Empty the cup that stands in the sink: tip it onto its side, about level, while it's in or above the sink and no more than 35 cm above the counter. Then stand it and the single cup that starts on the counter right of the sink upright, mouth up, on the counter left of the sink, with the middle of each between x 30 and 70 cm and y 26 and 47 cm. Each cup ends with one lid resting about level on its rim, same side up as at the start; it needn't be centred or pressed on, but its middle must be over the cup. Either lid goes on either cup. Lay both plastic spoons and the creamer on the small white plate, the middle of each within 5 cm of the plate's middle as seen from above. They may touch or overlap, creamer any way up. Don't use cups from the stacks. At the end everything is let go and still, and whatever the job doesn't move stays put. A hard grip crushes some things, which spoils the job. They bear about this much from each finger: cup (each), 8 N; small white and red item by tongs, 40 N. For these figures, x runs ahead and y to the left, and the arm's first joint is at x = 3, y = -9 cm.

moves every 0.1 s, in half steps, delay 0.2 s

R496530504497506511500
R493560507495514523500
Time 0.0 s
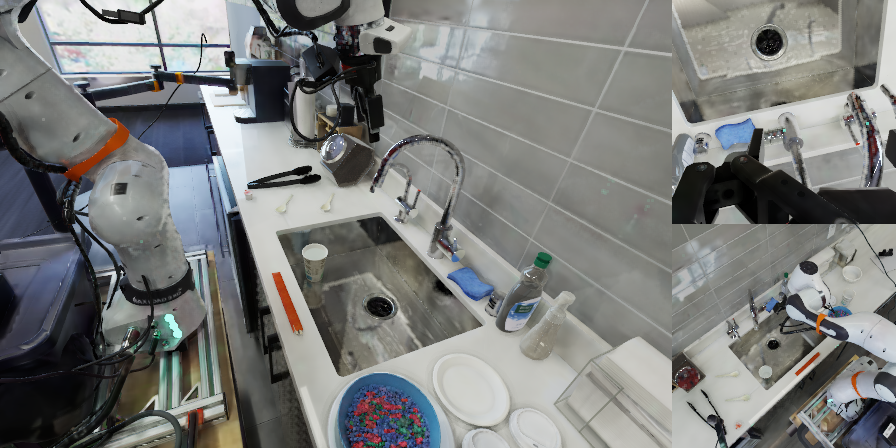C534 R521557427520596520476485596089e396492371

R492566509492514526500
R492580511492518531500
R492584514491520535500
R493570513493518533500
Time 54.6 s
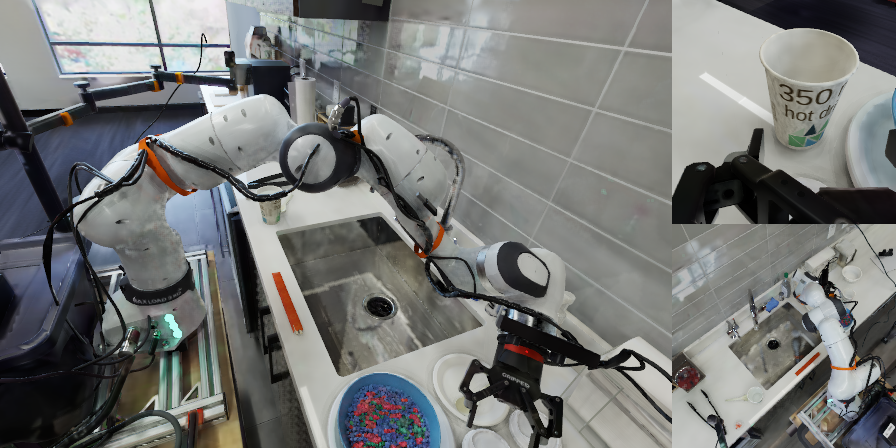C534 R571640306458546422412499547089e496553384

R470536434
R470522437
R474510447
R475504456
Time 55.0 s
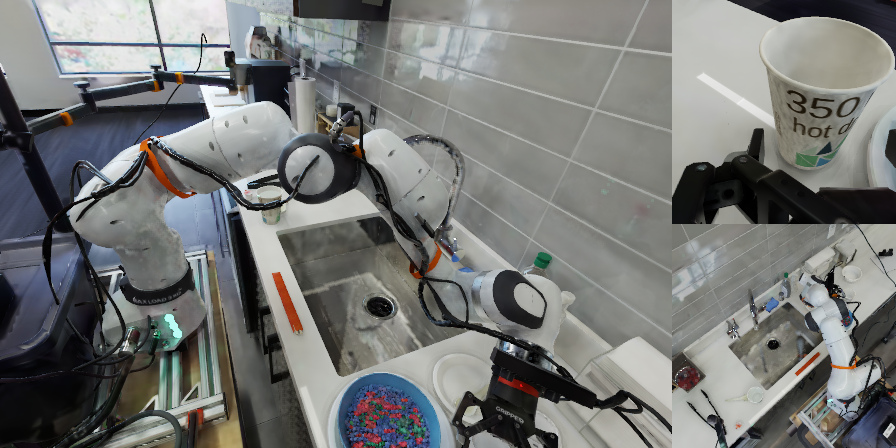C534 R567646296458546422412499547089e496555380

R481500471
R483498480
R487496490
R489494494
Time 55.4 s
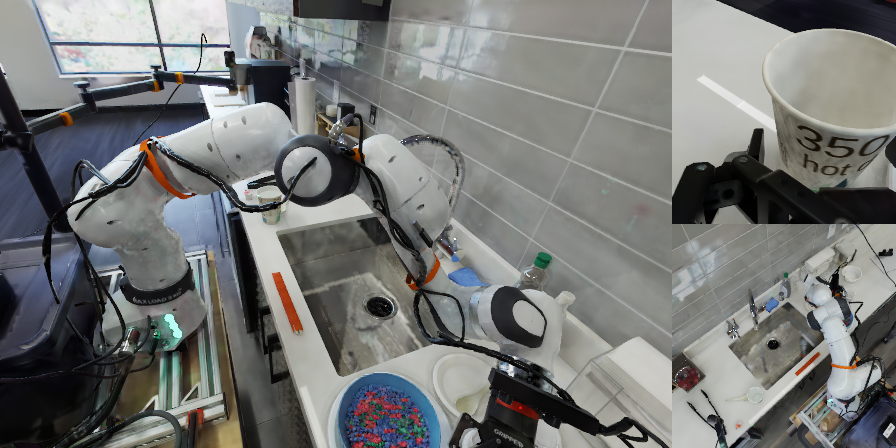C534 R565647290458545421412499547089e496555377

R491490497504498496490
R493488499504498496490
R493476499504498496493
R492466500
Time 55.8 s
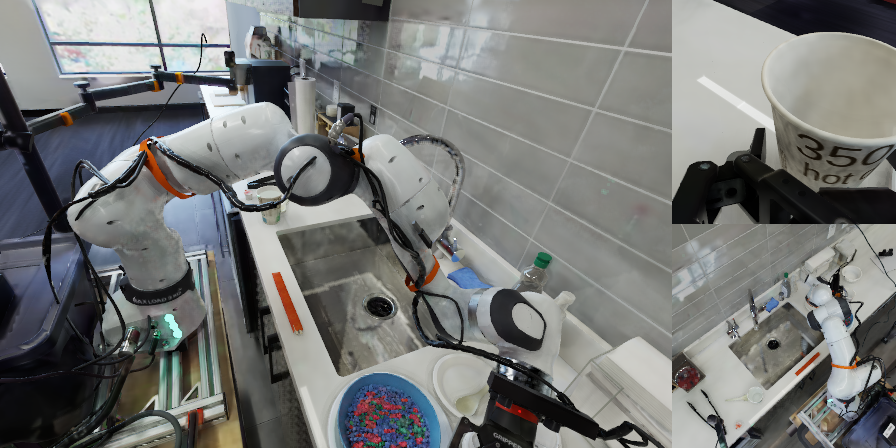C534 R564647289458545421412499547078e496554377

R492456500
R489450500
R483430509
R478412517
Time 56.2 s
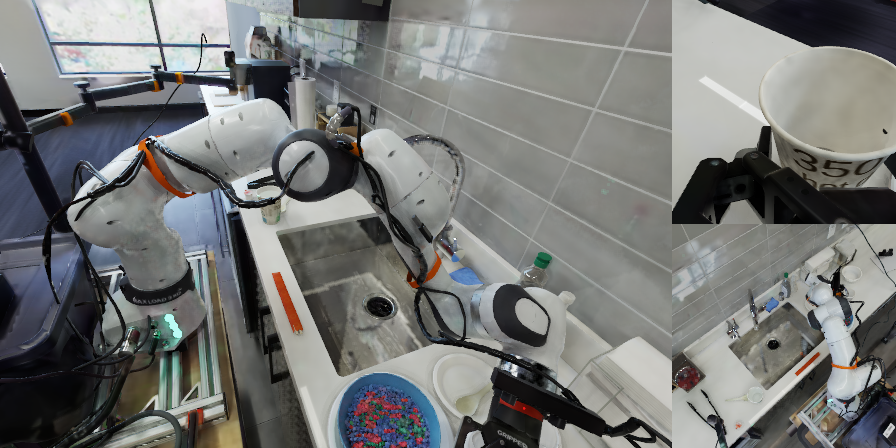C534 R565643289458546421412501547078e495551377

R472396526
R466386532
R462384533
R459386533504498504500
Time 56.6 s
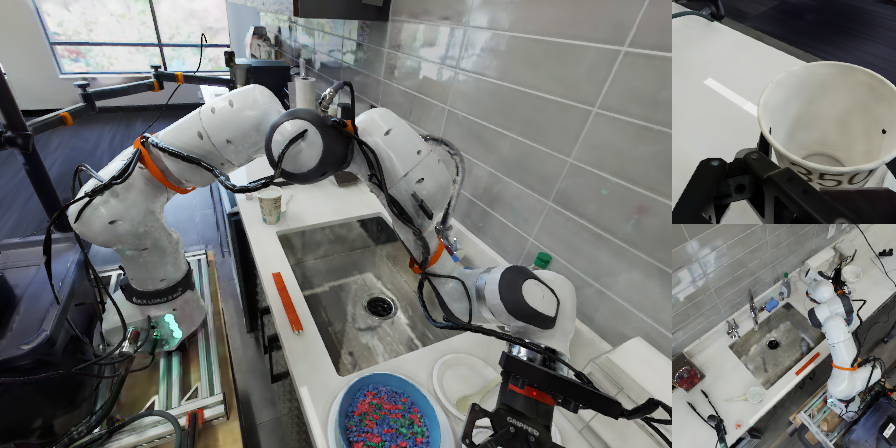C534 R566631290460546421412502547078e493543379

R461422526504498504500
R463456517504498504500
R468484510504498504500
R470496505504498504500
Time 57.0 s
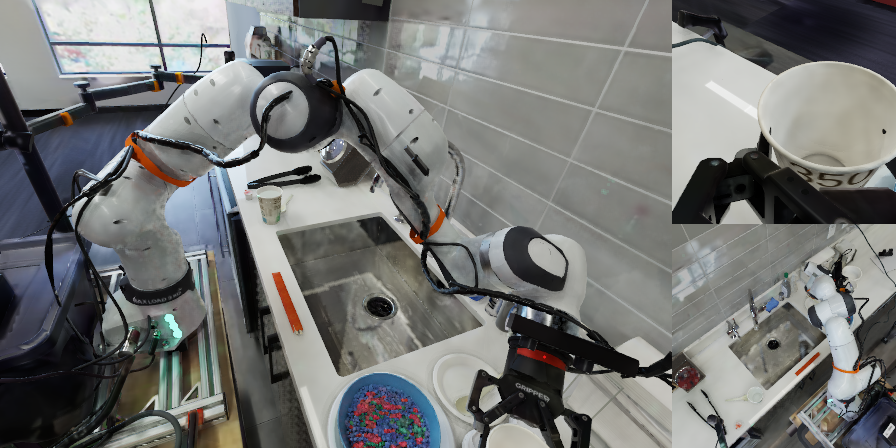C534 R564617293460546421412503547078e489534381

R475498503
R482496504
R487498504
R494500503
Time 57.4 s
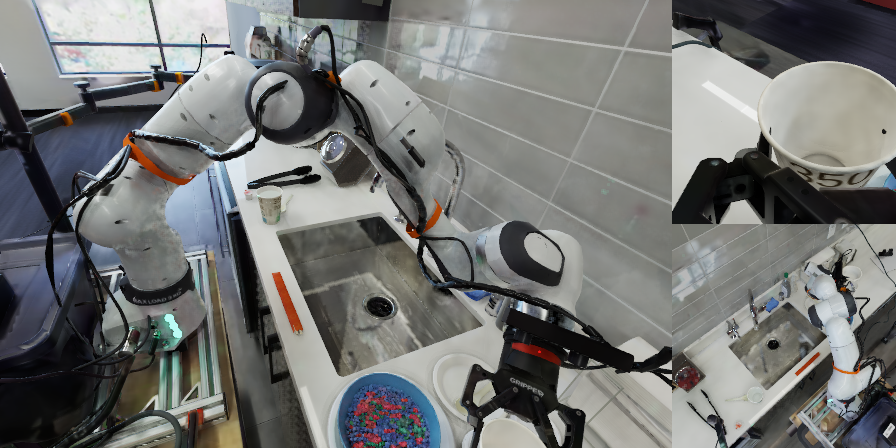C534 R561617294459546421412501547078e488531382

hold
R500504497
R503504497
R504502496
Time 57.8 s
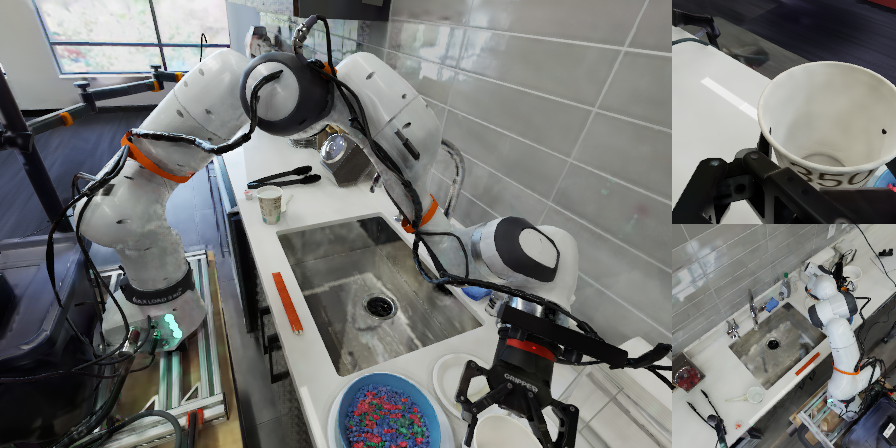C534 R560616294460547422411500546078e487529382

R504502499
R504500499
R504500499
R504500499
R504500499
R495500526499496501500
R484500554499490501500
R474502578500486500500
R462500597500482497500
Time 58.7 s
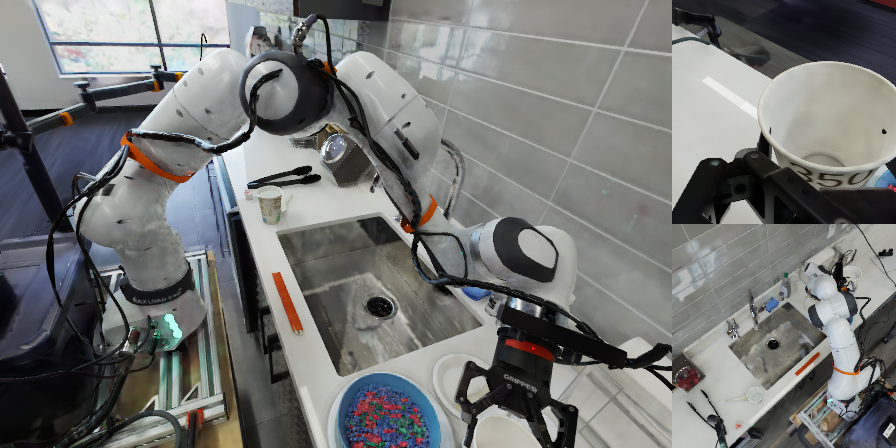C534 R560616296461546421410499544078e486528384

R452498601501482496500
R446496598503482497500
R443496595503484497500
R443498595504484496500
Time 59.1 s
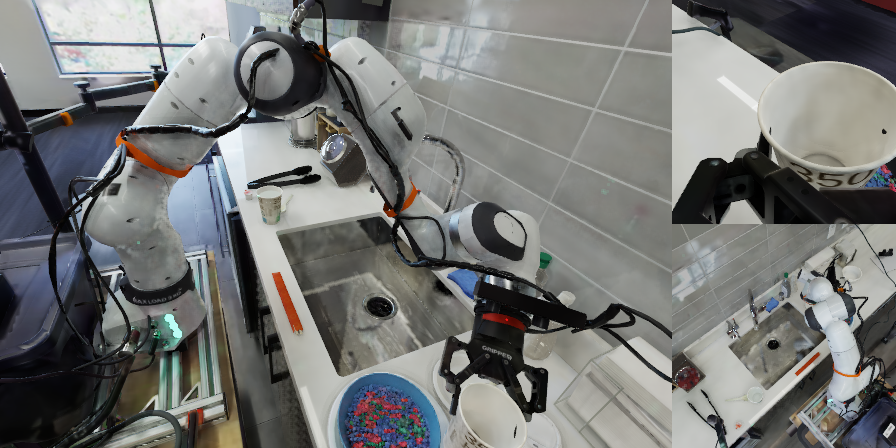C534 R558617309469545416406499535078e481522390

R446500593504484496500
R446500593504482496500
R446498593504482496500
R447496591504482496500
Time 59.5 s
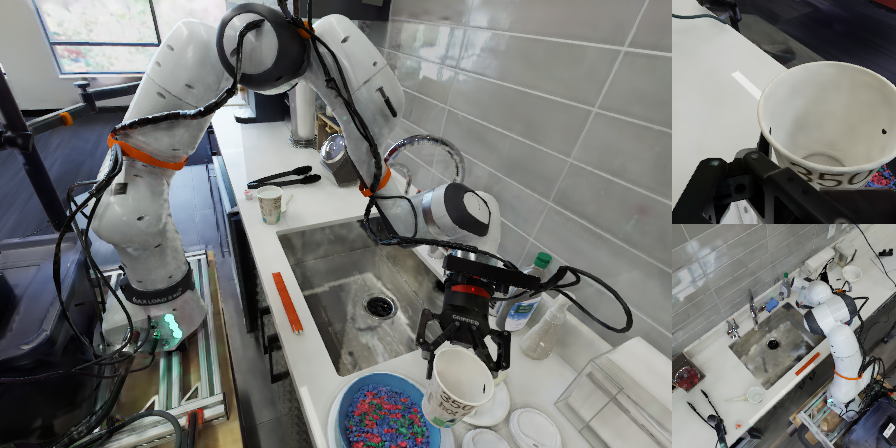C534 R553617323476545414403498526078e473514394

R447496591503482494500
R447496591503482494500
R449496590501484496500
R449496590503484497500
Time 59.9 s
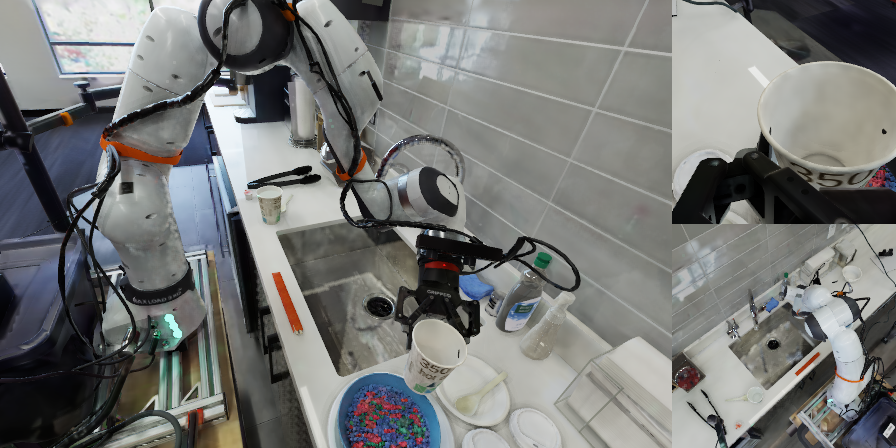C534 R547617337485546412401499516078e466508396

R450494588501484496500
R452490584501484496500
R449488584500484497500
R449486584499484496500
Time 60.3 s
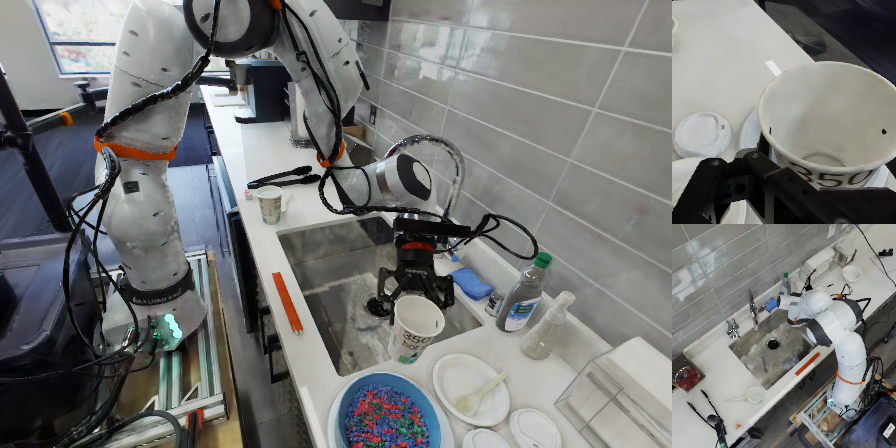C534 R543618351494547412400499506078e460504398

R449486581497484497500
R449484581497486497500
R449484581497486497500
R450484577497486497500
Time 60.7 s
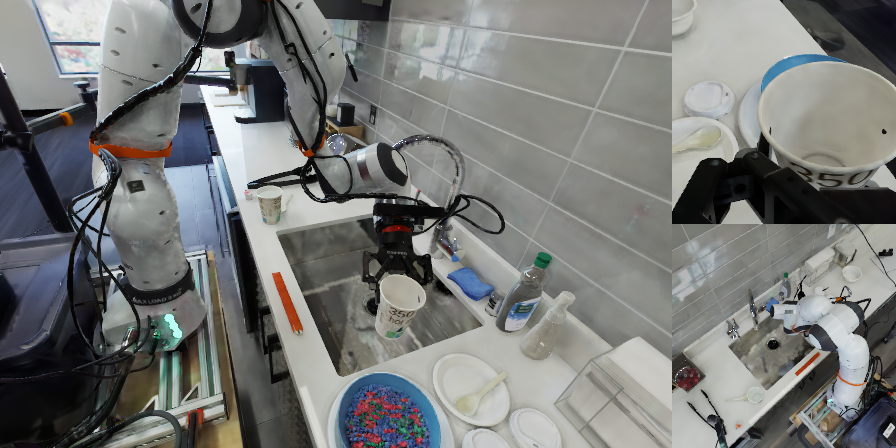C534 R538618365503548412400499495078e454501399

R450484580496486496500
R450484580496484496500
R451484578496486496500
R453484577497486497500
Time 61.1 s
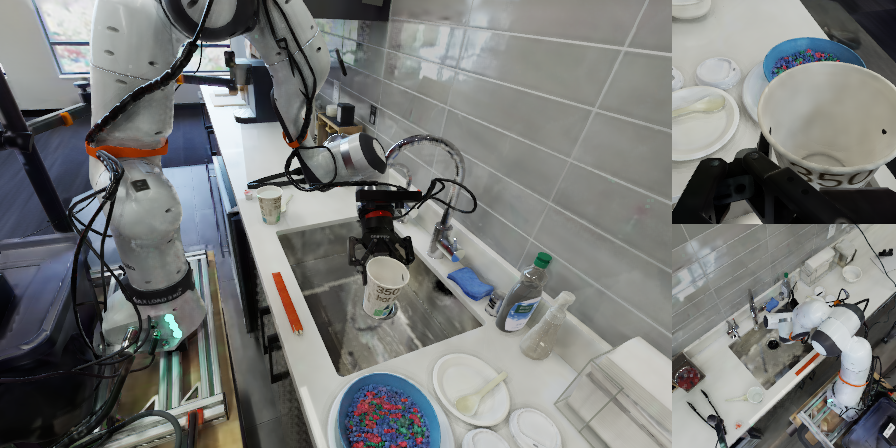C534 R532618378512548413401499486078e449499401

R453484577497486497500
R454484576497486497500
R451486578497486497500
R450486580499488496500
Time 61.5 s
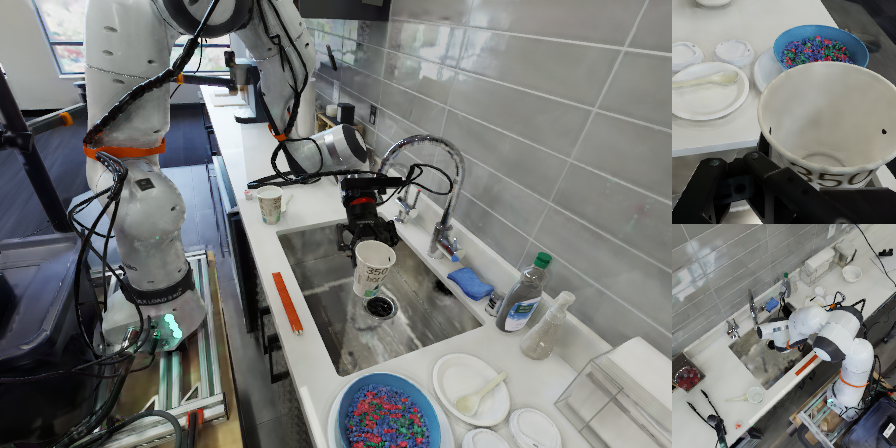C534 R528618392521548415403499475078e446498403

R450488577499488496500
R450488577497490497500
R449490578499490499500
R450492577499492499500
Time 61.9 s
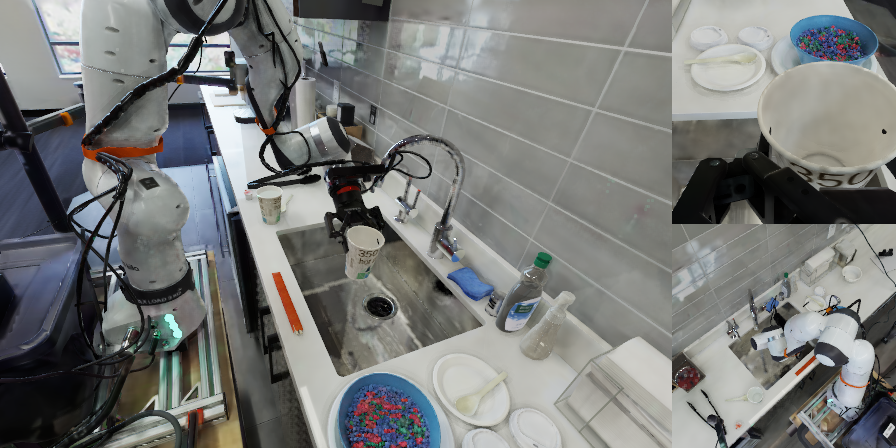C534 R523617406531547418407500464078e443498405

R453492580499492499500
R456494583499492499500
R460494584499492499500
R463498587499492499500
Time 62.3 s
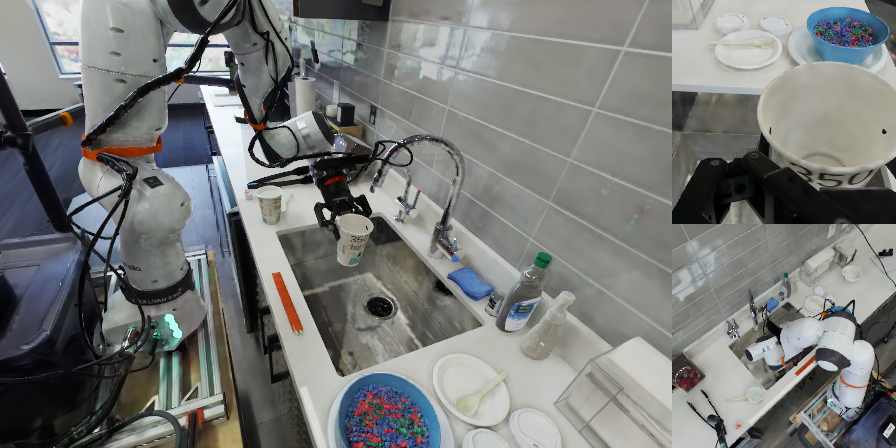C534 R518617419540548422411500455078e440498408

R464504588499492499500
R469508587497494500500
R470512588496494499500
R473514591496494499500
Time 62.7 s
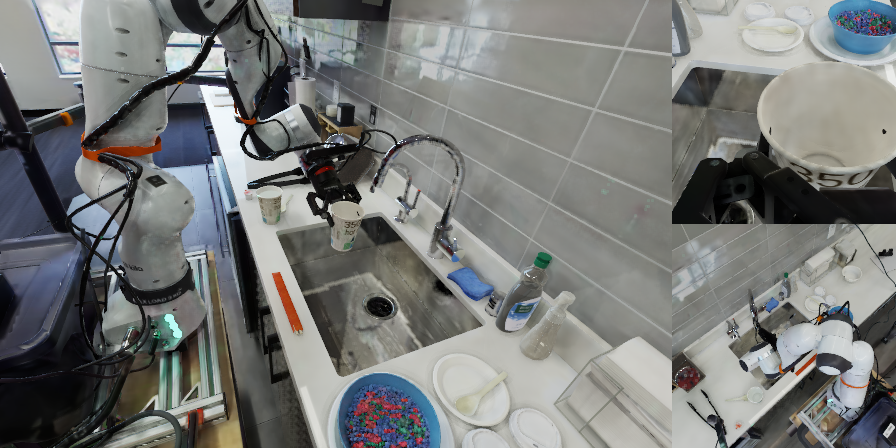C534 R514617432548548427416501446078e438498411

R474516589496494499500
R477516592496494499500
R480518592494492500500
R483516592494492500500
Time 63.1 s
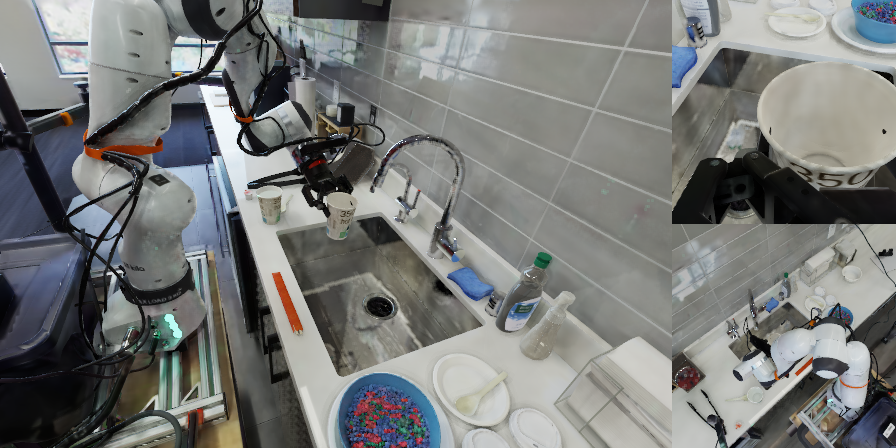C534 R511618446554549431421501439078e438501416

R487518593494490500500
R491518595493490499500
R495516593493488499500
R498518596493488499500
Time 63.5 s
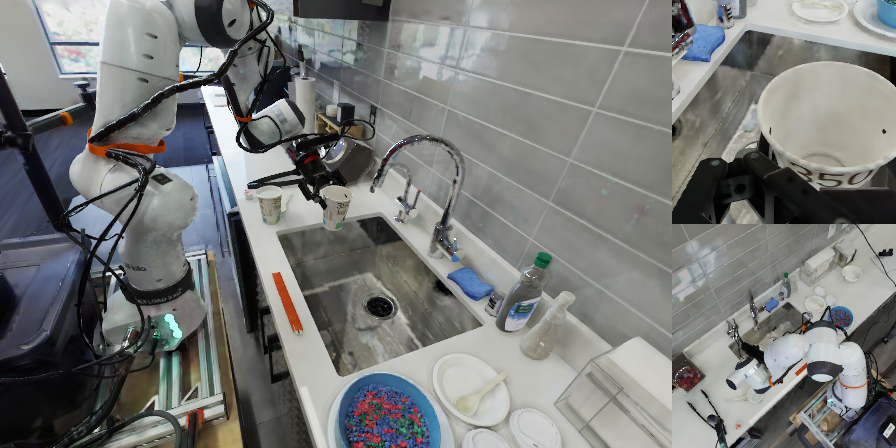C534 R509620460559549436426502433078e438504422

R500520598493486499500
R501520596491488497500
R501522596491488497500
R503522598491488497500
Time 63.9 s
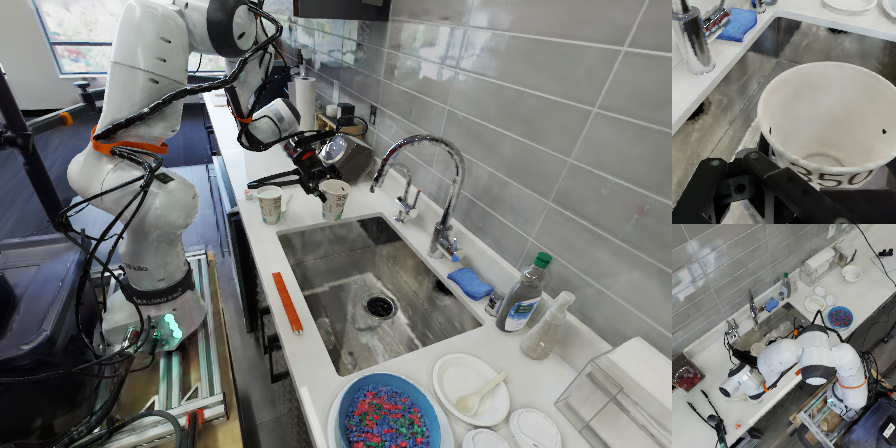C534 R508622474565549442432502426078e439509428

R504524596493488499500
R507524596494488497500
R508526597494488497500
R508526597494488497500
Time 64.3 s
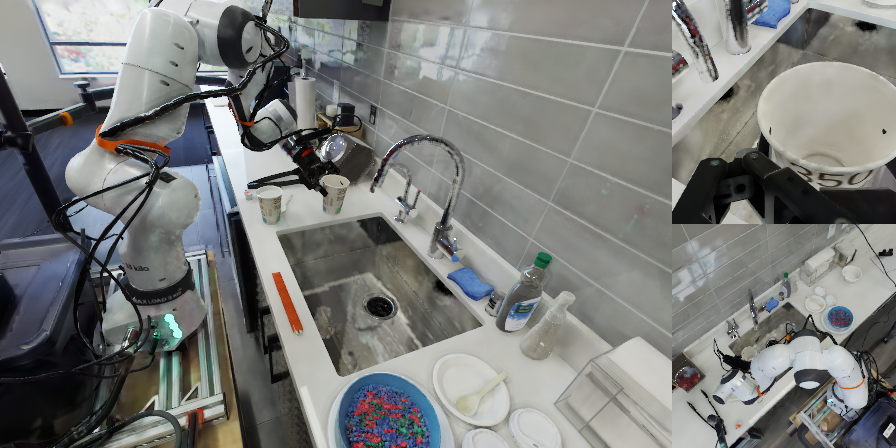C534 R508625488570549448439501421078e439515435

R508532597494488497500
R507536599494488497500
R508540595493488499500
R507552576493492499500
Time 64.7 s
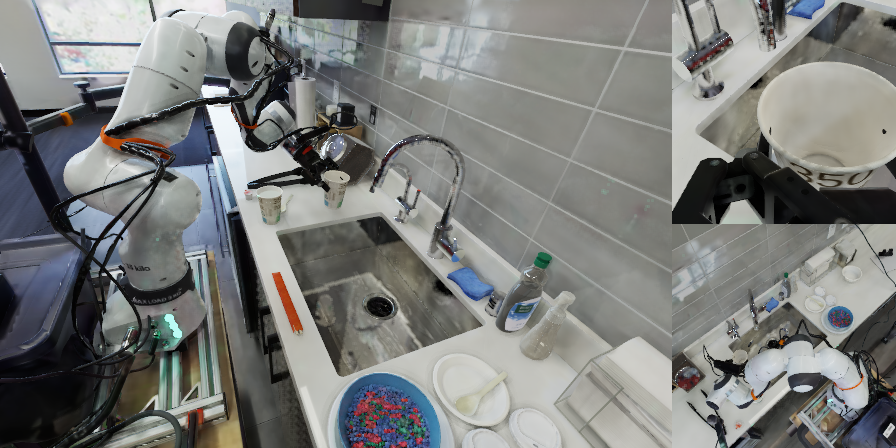C534 R509628502574548454446502416078e439521441

R505558555496496499500
R505560538
R505554530
R506544525497500497500
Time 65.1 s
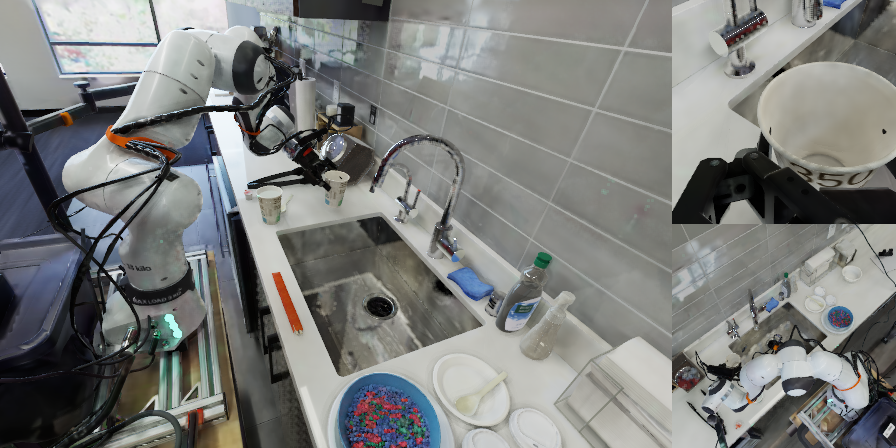C534 R509634511576548457451501413078e440529446

R505536524
R503532520
R502524516
R503524511
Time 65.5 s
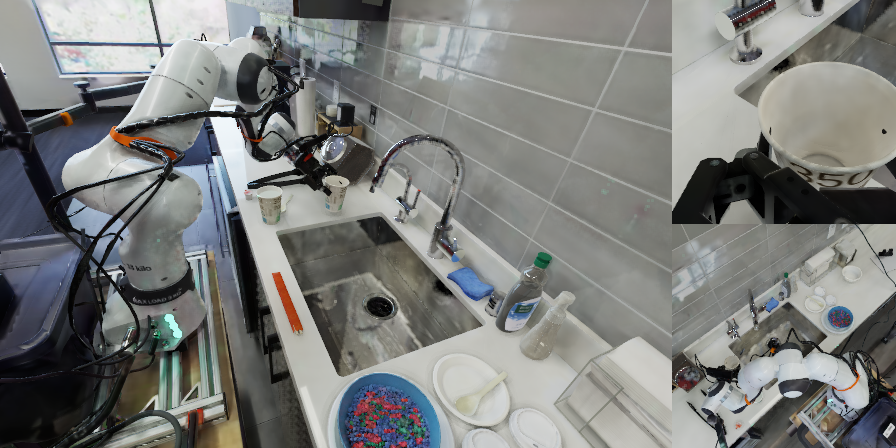C534 R510639513577548457451500413078e440534449

R503524508
R503526506
R503524506
R501520504
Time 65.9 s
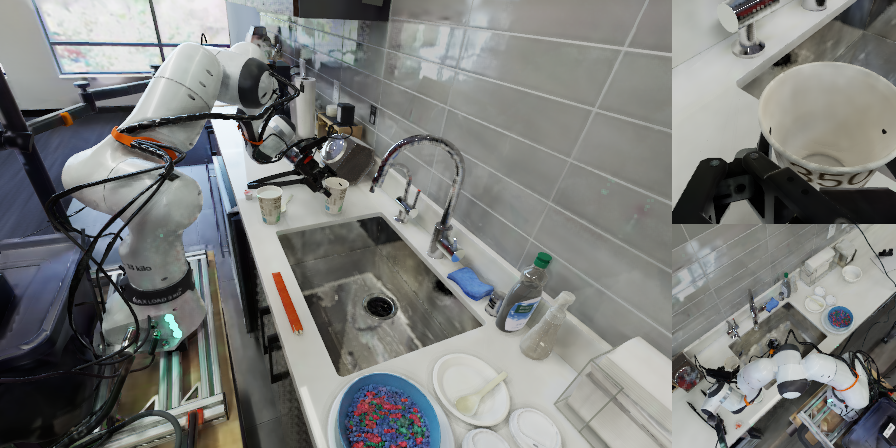C534 R510642514577548457451500413078e440536450

R503514506
R503510506
R503510506
R501510504
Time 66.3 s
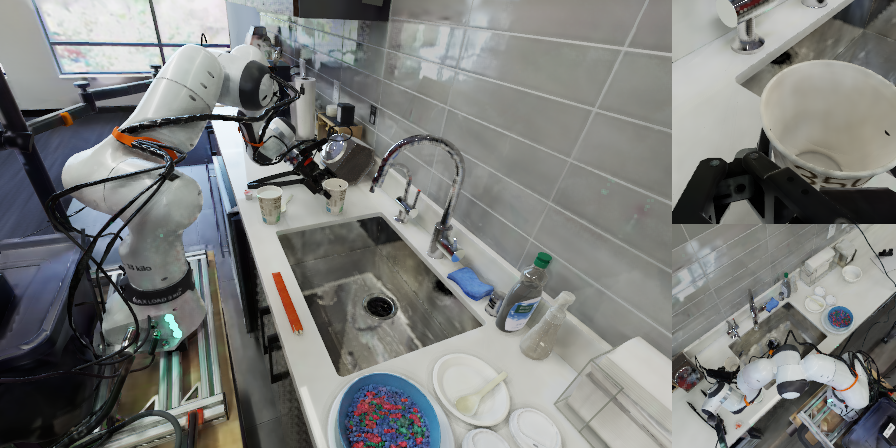C534 R510643514577548457451500413078e440537450

R500510503
R500508500
hold
hold
